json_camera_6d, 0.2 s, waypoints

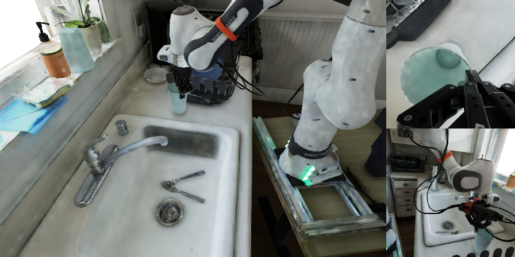R -45 -138 935, -5 62 78, 48 70 -53, 3. Camera 660, 0 -73 -69
{"arm": {"position": [-0.045, -0.138, 0.935], "rotation": [0.875, -0.349, 0.335, 0.481, 0.702, -0.525], "gripper": 0.003}}

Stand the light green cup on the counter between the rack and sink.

{"arm": {"position": [-0.048, -0.132, 0.939], "rotation": [0.871, -0.342, 0.353, 0.487, 0.699, -0.523], "gripper": 0.000}}
